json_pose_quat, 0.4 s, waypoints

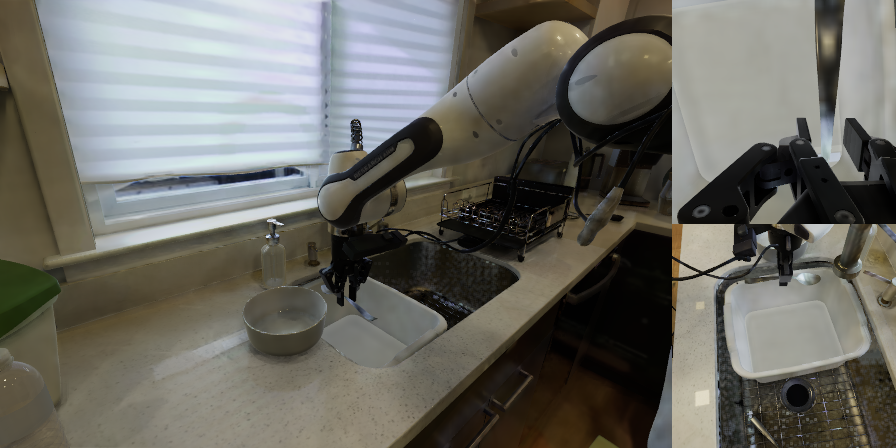R 585 54 42, -5 1 -100, -2 100 1, 32. Camera 37 447 473, 79 -51 -34, -54 -84 2
{"arm": {"position": [0.585, 0.054, 0.042], "rotation": [0.024, 0.008, -1.000, -0.005], "gripper": 0.032}}

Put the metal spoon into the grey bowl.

{"arm": {"position": [0.547, 0.142, 0.124], "rotation": [0.083, -0.043, -0.996, -0.008], "gripper": 0.000}}
